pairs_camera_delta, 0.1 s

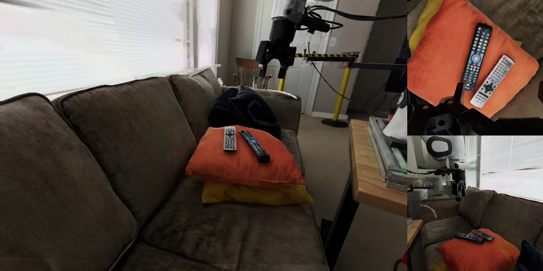R 224 -190 656, -12 92 37, -86 9 -49, 84. Camera 537, 1 -92 -39

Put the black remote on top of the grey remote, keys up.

position x=-15 y=+30 z=+31 rotation rx=+0.2 ry=+6.3 rz=+0.7
